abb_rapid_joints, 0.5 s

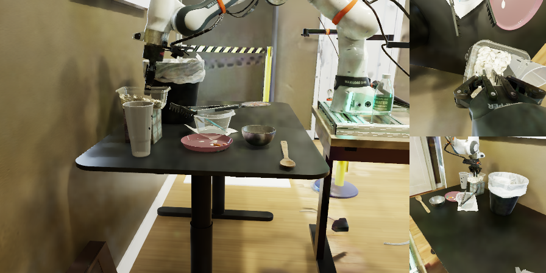R joints 7 51 16 -72 -17 132 7, 760 259 188, 19 7 -98, -33 94 0, 23. Camera 328 1552 388, 16 -95 -27, -99 -17 0
MoveAbsJ [7.4,51.2,16.2,-71.9,-16.7,132.3,7.1], vmax, fine, tool0;
g_MoveTo 23.1;

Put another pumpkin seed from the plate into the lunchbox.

MoveAbsJ [7.3,50.8,16.3,-72.1,-16.6,131.9,6.7], vmax, fine, tool0;
g_MoveTo 22.2;
